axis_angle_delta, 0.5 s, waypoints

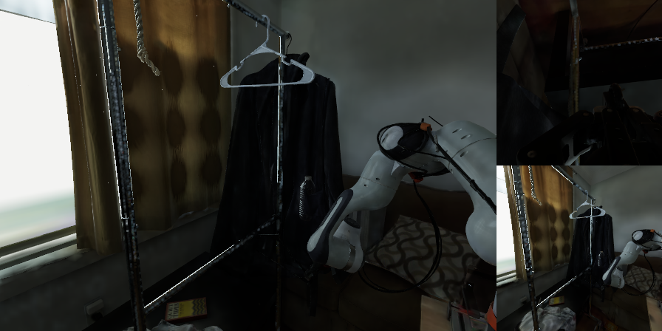R 532 -264 185, 47 -6 -88, 13 99 0, 6. Camera 185 595 838, 59 -78 -19, -80 -60 -1

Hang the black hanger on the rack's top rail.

position: -12.1 6.4 11.7; rotation: 0.11 0.99 0.08 16.1; gripper: 0.0
